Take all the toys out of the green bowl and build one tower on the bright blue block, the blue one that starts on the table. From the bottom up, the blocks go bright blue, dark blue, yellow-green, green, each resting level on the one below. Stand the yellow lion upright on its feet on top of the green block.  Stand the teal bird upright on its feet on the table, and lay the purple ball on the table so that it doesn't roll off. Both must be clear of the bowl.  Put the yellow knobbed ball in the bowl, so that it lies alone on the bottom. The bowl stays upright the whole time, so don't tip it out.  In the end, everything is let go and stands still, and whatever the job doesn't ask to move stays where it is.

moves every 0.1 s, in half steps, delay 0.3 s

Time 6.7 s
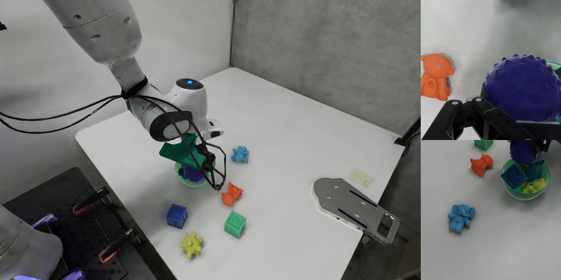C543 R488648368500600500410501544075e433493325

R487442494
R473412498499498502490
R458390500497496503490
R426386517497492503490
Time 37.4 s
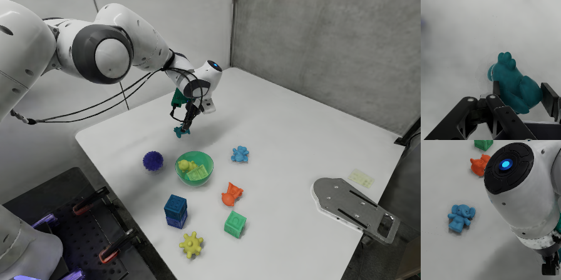C543 R468659444459591505508498600051e436537357

R497502503
R498504501
hold
R505502497
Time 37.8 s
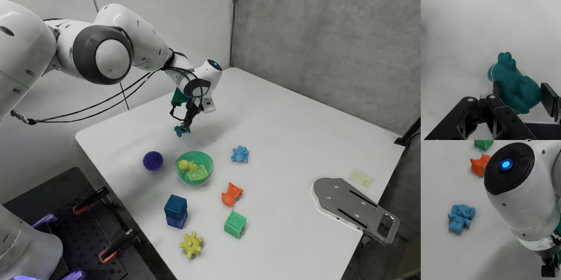C543 R468659446459591506510498600051e435538358

R507502498
R505500497
hold
hold
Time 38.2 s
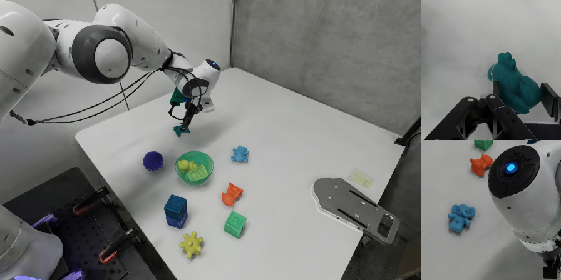C543 R468659446460591505510499599051e435538358

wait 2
R497502497496502499490
R494504492490504497490
R487508481480508496490
R482510471470512495490
R473514458458516494490
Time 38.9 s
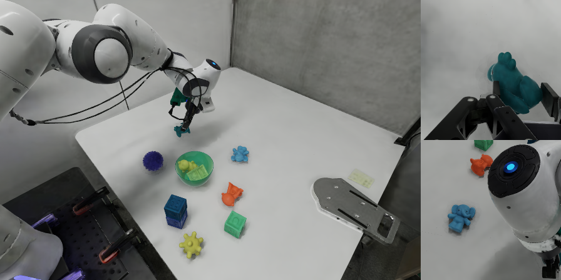C543 R468660446460592505511499599051e434538358

R468516448450518491490
R470520449450518491490
R473524450452518492490
R481530459462514495490
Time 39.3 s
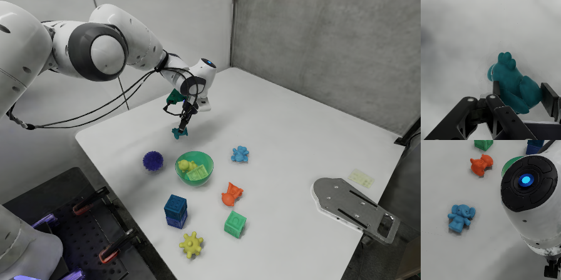C543 R465661442463593495519512597051e431539360

R490534465470510495490
R497532476480506498490
R501528482485504500490
R504518487491500502490
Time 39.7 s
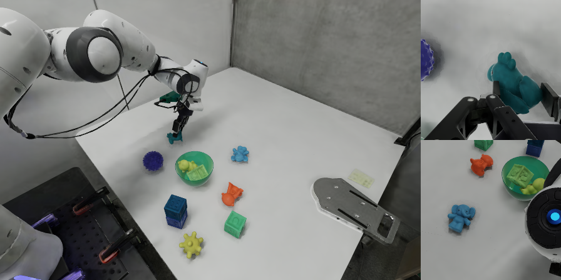C543 R460665437466592479528531591051e427543363

R505510489493500502490
R505508489
R503508489
R503508489
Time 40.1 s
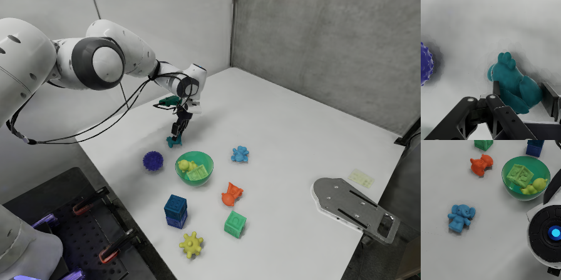C543 R460669436466591476531535588051e427548364

R503506489
R503506489496498501537
R503506489498500501537
R505506489498500501537
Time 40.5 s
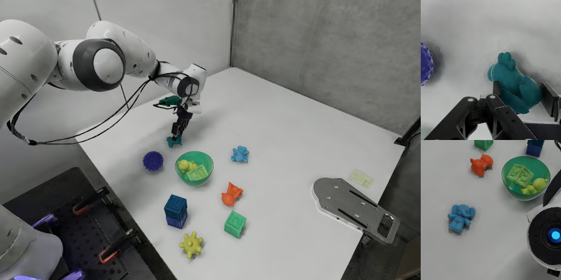C543 R460669436466591475531536588051e427549364

R502502494499500502529
R501486504501500502520
R497474511501500502511
R496462513502498501500
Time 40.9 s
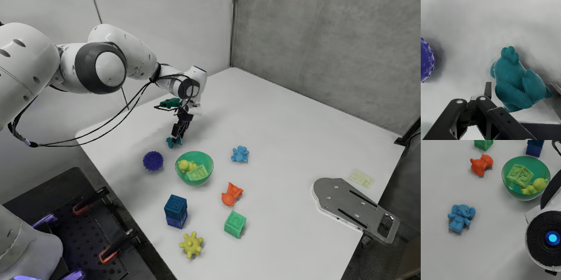C543 R461671433467590473531538587072e427550364

R498454512501496496500
R497448510498490487500
R495444509494482477500
R485450508490472464500
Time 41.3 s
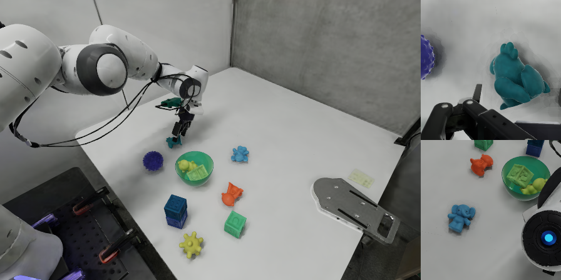C543 R462670434467590473530538588088e428551364

R477462506486464450500
R472472502484460441500
R471480500486456437500
R476482497486456435500
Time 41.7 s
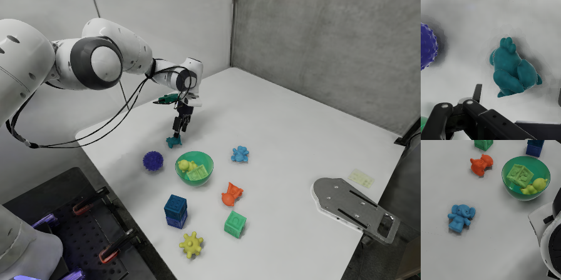C543 R464665436480592467526537589088e423548365

R481480494488454438500
R487478494490458443500
R490478493490462449500
R495480494495470463500
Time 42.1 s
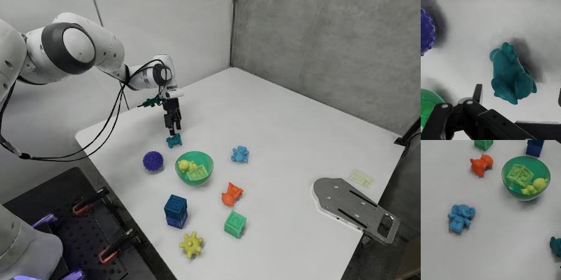C543 R460665438518589458518539591088e407545369

R499484496498478472500
R503488497501486484500
R507490496502492492500
R505490497503496497500
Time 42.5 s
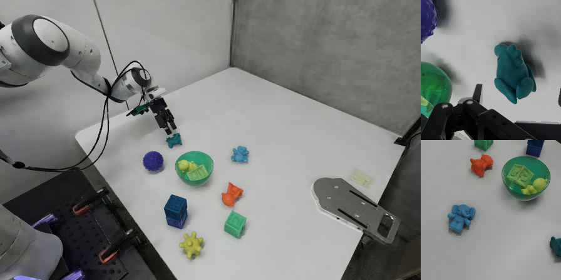C543 R458663438547578459511541590088e393545371

R504490499
R499492502
R498492501504496501500
R494492498
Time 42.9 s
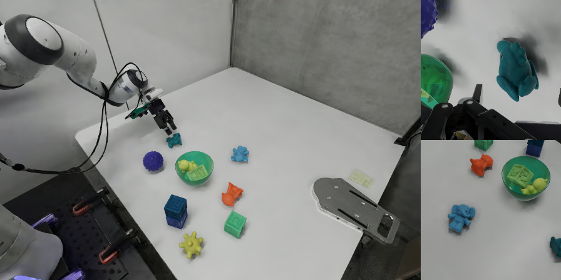C543 R459663437553575459510542590088e389545371

R493492496
R491492495
R493492496
R496494499
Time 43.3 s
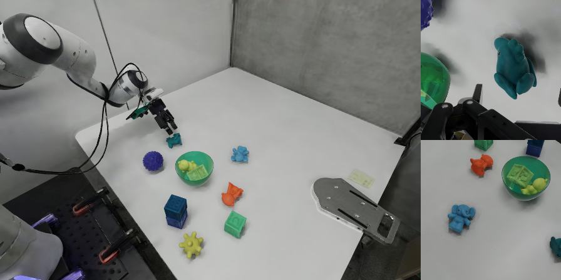C543 R459663438554575461509541591088e389545371

hold
hold
hold
R500504500
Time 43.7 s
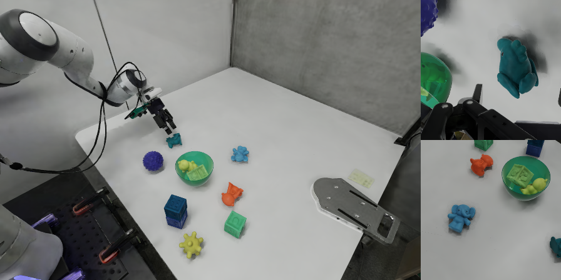C543 R458661437554575461509540591088e388543370

R499504502
R499504502
R499504502
R499504502
R499504502
R499504502
R505510506502500499500
R510518507
R518530501504500495500
R526542495502500492500
R529546488502500492500
R530544484503502490500
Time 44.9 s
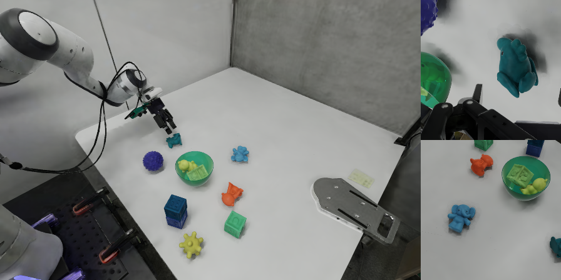C543 R459662437554575462508540591088e388543370

R525534487503502490500
R522522490502502492500
R516510496502502492494
R513502500504502493494
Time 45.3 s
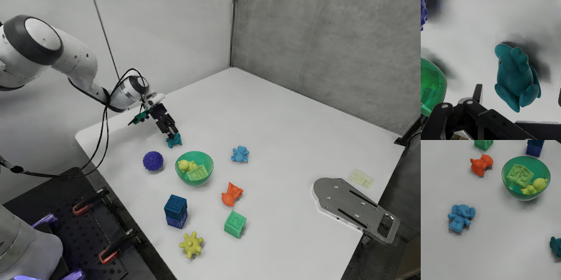C543 R461668435554575462508540591088e389546371

R512498502504502493495
R510498501502502492500
R511498499502502494500
R509498498502502494500
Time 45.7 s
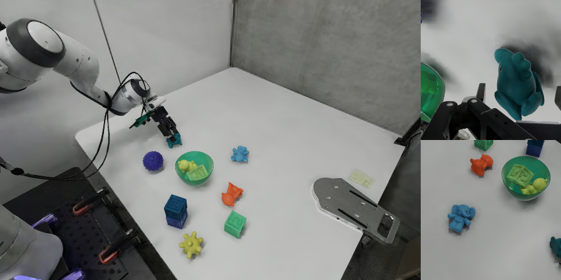C543 R462670434555575463508539592082e389547371

R509498498502500494500
R506500500
R504500499
hold
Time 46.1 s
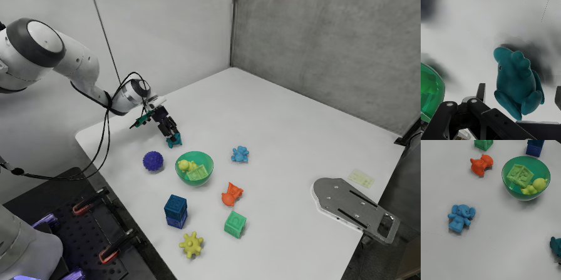C543 R463670434555575463509539592082e389547371

R500498500499500498493
R499498502499500498493
R499498502498500499488
R499498502500500500494
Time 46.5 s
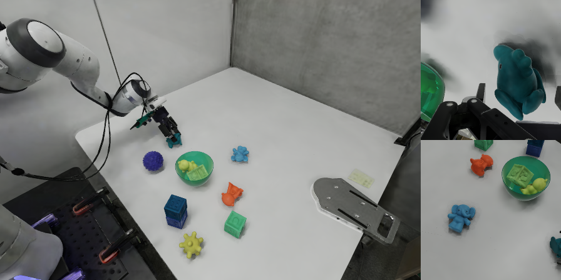C543 R463670434556574463510538592081e389547371

R500498500500500500460
R500498500500500500460
R500500500500500500460
R498500499500500500460
